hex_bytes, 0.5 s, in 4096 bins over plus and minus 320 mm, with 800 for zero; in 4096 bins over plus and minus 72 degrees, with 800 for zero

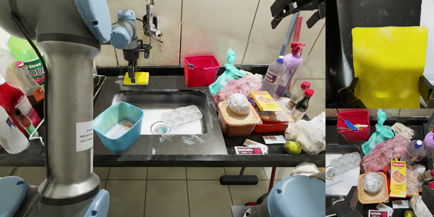R 331 198 528, -1 87 49, 100 0 1, 87. L -157 574 858, 0 100 0, -2 0 -100, 78. Camera 613, -1 68 73, 100 2 0

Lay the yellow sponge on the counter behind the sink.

8008008008008008000138007FF86C800800800911
